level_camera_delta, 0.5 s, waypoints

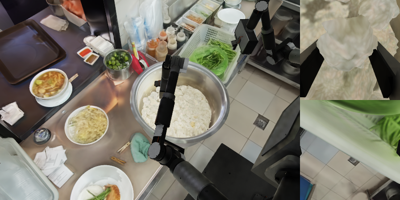R 454 877 835, -3 100 1, -6 -1 100, 82. L 75 957 652, 3 98 18, 14 -18 97, 35. Camera 1043, 0 85 53, 100 0 0

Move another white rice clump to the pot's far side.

R498498500500500500500 L501520509500501500499
